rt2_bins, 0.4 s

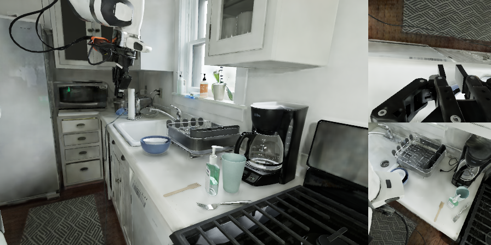R 479 130 339, 3 26 -97, 40 88 25, 21. Camera -69 -463 408, 85 48 -22, 50 -87 4

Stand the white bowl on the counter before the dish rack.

0 158 129 108 129 125 114 194
